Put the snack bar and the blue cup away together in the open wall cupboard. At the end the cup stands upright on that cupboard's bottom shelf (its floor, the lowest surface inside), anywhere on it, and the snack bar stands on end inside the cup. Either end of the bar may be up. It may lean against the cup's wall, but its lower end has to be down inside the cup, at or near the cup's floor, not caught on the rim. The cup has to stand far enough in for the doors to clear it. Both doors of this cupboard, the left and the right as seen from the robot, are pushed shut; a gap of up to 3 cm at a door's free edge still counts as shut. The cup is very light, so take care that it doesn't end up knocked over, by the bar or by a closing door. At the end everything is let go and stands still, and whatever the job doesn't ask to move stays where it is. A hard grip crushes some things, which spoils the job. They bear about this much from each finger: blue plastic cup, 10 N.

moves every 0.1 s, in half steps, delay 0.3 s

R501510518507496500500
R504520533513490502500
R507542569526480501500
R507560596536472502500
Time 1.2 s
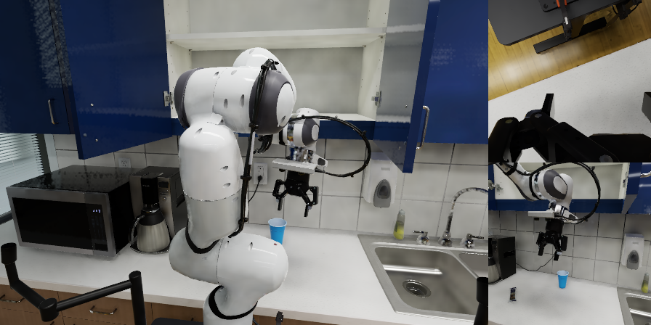C515 R537602460485596478412498548087e492503373

R508574614544466504500
R509582623547462504500
R514584627549460503500
R518584630549460503500
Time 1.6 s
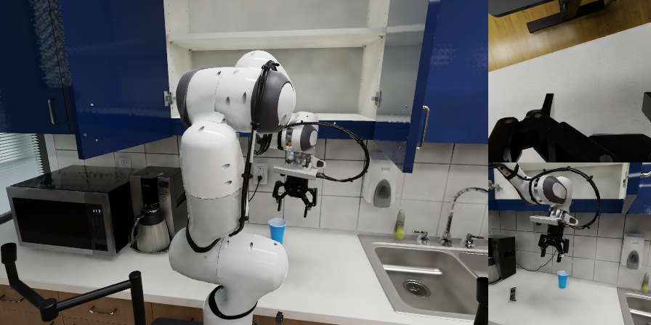C515 R538607470487599489408493539087e493503376

R519582631550460502500
R522582632549460500500
R523582631548460499500
R526580636549460496500
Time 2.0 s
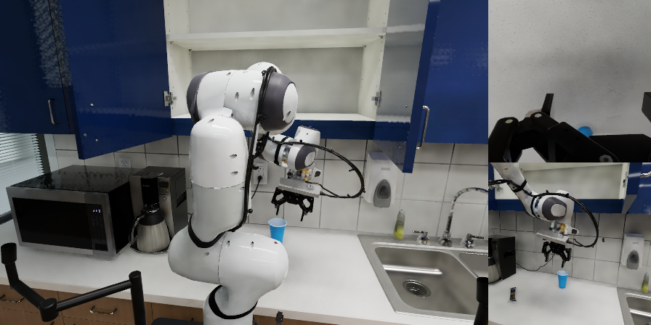C515 R538619488485598512403483517087e496504386

R531578643549458496500
R531578647551458495500
R533580651551460495500
R536582651552460497500
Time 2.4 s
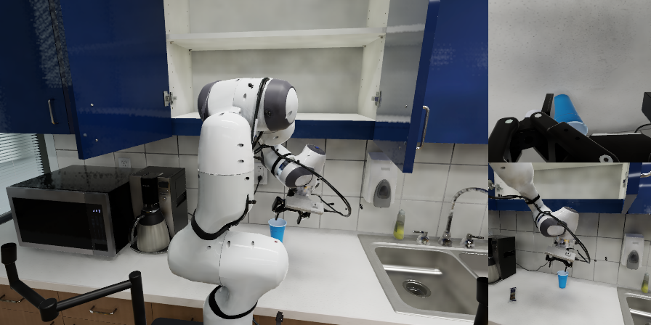C515 R539631506478592533403479494087e499508401

R539584652552460497500
R535582654553460498500
R533576651554462500500
R531572647554462500500
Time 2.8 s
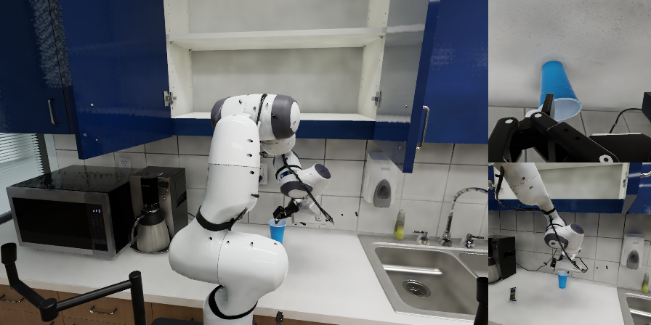C515 R540642524470582549406484470087e505517419

R528556623544470499500
R526542604537476499500
R521520574525486499500
R515502552518492499500
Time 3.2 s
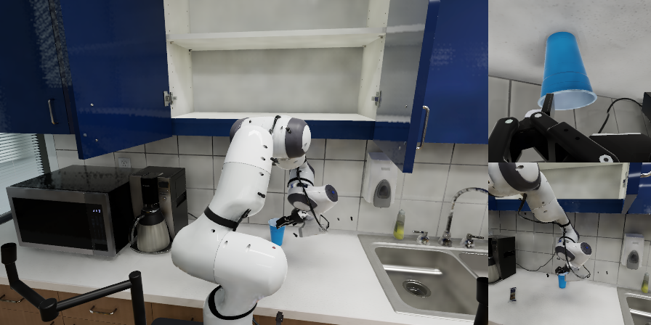C515 R543654542459569560414492450087e514531433

R512490535513496499500
R508484525512498500500
R507484519509498499500
R507486515507500500500
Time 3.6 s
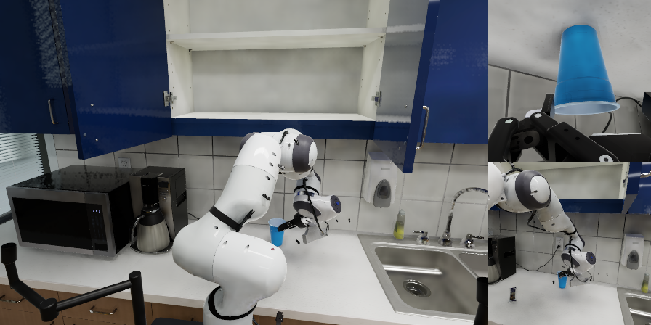C515 R545660550454563563418497443087e520541438

R506492510505500501500
R504496507
R502500503
hold
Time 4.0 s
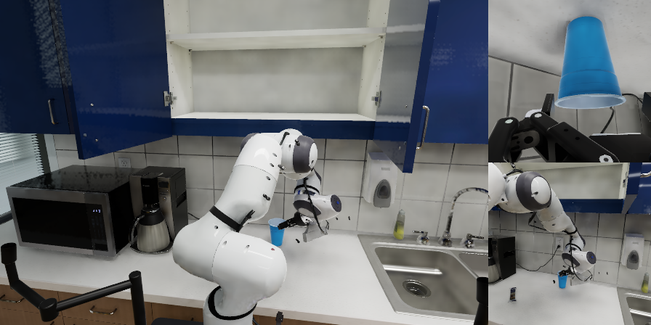C515 R545658552454561564418499443087e521542439

hold
hold
hold
hold
